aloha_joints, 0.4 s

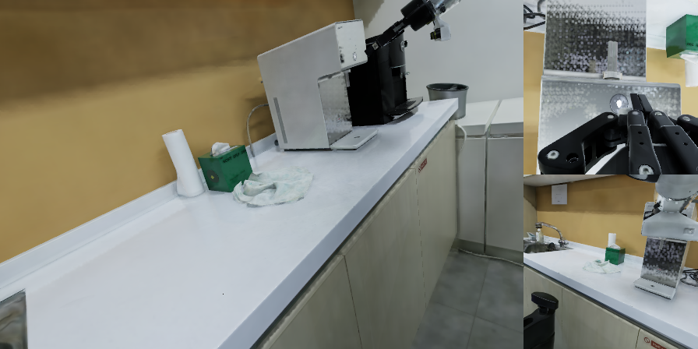R joints -58 11 9 -112 77 120 -116, 567 -388 288, 86 30 -42, -33 94 0, 0. Camera 191 450 281, 73 -60 -32, -68 -69 -26
[-1.017, 0.192, 0.154, -1.959, 1.341, 2.097, -2.022, 0.00]

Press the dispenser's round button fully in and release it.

[-0.984, 0.241, 0.164, -1.909, 1.350, 2.149, -2.009, 0.00]
